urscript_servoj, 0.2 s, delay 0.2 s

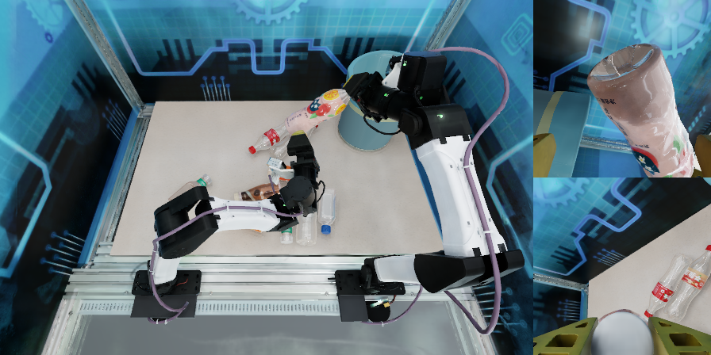R joints 8 79 97 -45 -15 46, 383 -205 413, 81 39 -44, -7 -68 -73, 29. L joints -69 115 73 59 -66 -94, 319 -100 292, 99 -4 12, -10 33 94, 87. Camera -116 0 852, 50 0 -86, 0 -100 -1
servoj([0.1398, 1.3819, 1.6852, -0.7779, -0.2611, 0.8019]) # right
rq_move(176) # right
servoj([-1.1995, 2.0090, 1.2743, 1.0326, -1.1461, -1.6410]) # left
rq_move(17) # left

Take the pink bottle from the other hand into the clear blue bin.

servoj([-0.1250, 1.6123, 2.2087, -1.2512, -0.2521, -0.0222]) # right
rq_move(255) # right
servoj([-1.2038, 1.8118, 1.1427, 0.6235, -0.9806, -1.0503]) # left
rq_move(18) # left
